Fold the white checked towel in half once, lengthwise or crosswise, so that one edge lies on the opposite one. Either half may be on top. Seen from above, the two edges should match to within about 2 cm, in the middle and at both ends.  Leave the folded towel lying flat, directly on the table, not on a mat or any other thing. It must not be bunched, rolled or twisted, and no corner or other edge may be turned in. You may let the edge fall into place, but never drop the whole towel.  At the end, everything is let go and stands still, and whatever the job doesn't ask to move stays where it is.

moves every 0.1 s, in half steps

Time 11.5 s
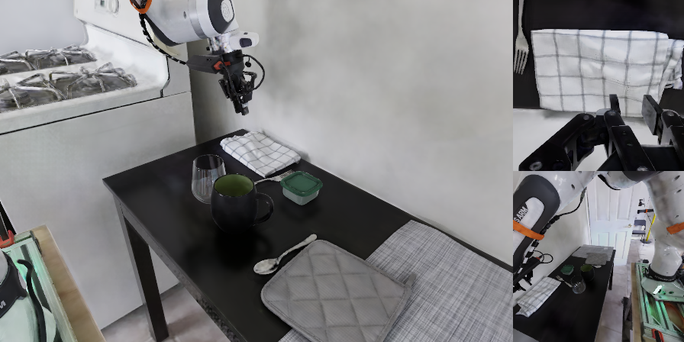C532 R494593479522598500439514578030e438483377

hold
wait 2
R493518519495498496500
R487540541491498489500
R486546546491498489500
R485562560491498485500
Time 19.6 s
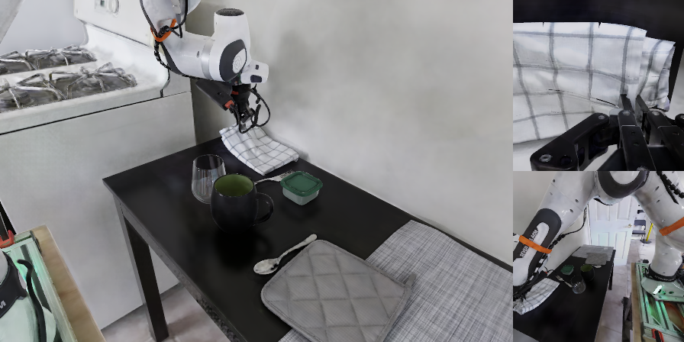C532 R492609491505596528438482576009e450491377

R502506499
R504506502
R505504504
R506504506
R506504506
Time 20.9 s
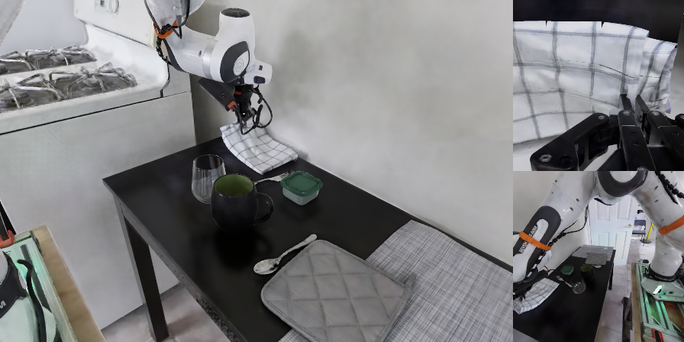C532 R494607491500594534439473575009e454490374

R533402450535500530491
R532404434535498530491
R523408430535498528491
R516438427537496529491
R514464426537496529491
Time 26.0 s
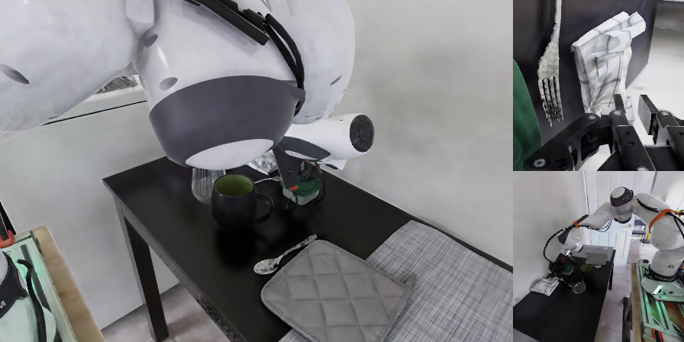C532 R520610457464552577466416542022e492511323

R525444468486500488500
R517420473476500480500
R502412485465500472500
R488412491456498466500
R481418495451500462500
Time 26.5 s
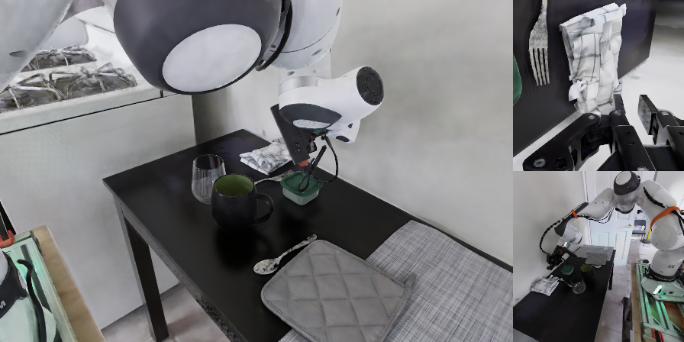C532 R524597454470566569457426552022e485494326

R477422497449502458500
R467426496451504457500
R460428496452504456500
R446432496454504455500
R437434496455504457500
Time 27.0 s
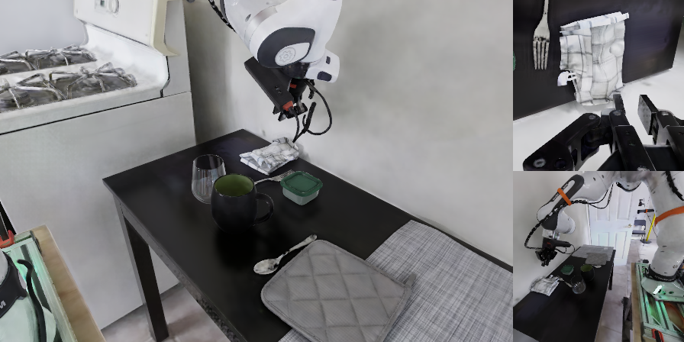C532 R519584455486586548444453568022e466474339

R450456495470502469500
R467474492482502483500
R487496487492500491500
R501512486495500496500
R499518491
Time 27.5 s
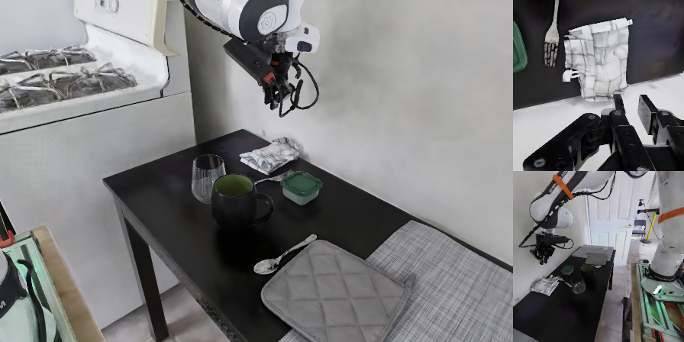C532 R513577454498593536440470574022e453467343

R493514500
R490510506
R493504511
R497502511
R501502509
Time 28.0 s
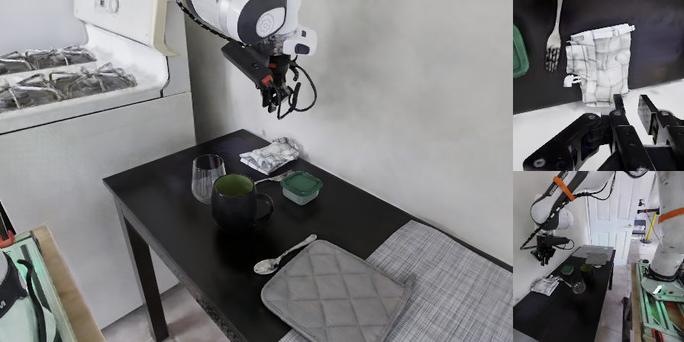C532 R512579454498594535439471574022e453467343

R504502507
R505502504
R505502504
R504502502
hold
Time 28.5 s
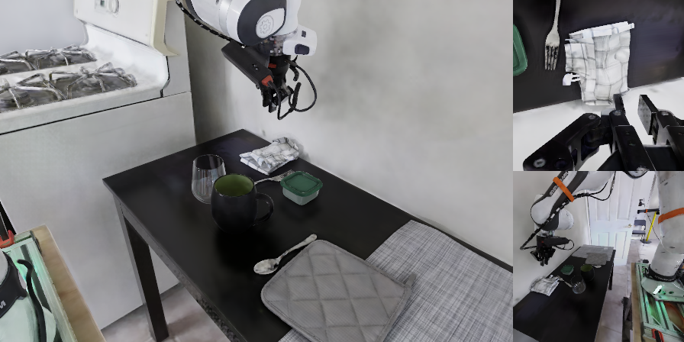C532 R512579454498593536440471574022e453467343

hold
hold
hold
hold
hold
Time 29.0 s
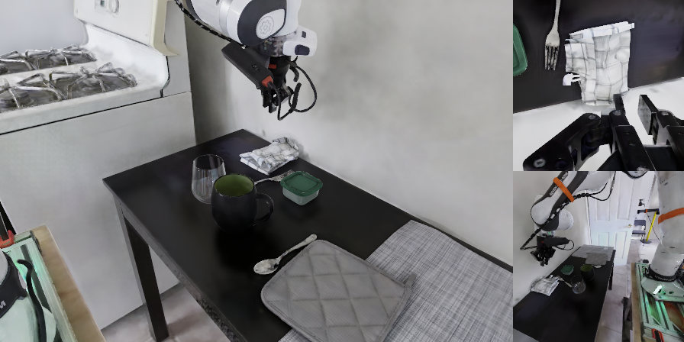C532 R512579454498593536440471574022e454467344

hold
hold
hold
hold
hold
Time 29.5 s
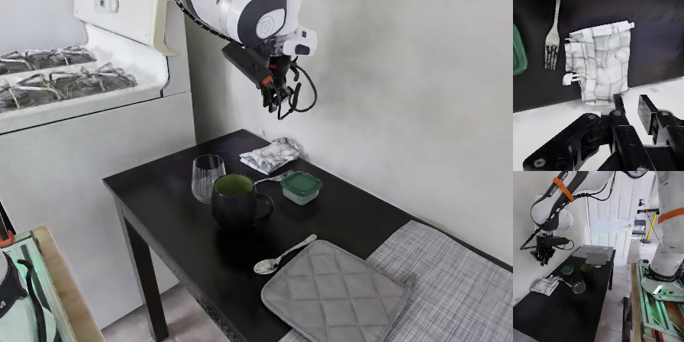C532 R512579454498593536440471574022e454467344

hold
hold
hold
hold
hold
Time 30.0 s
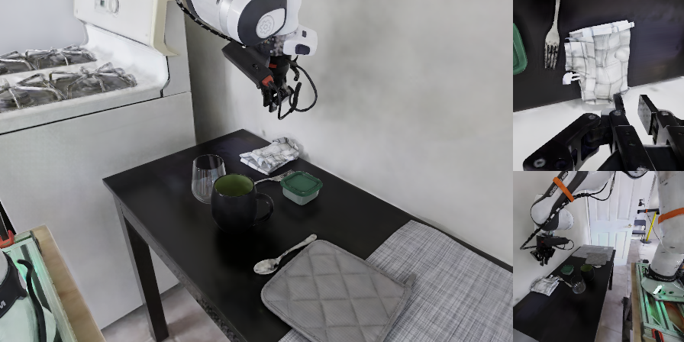C532 R512579455499593536440471574022e454467344

done
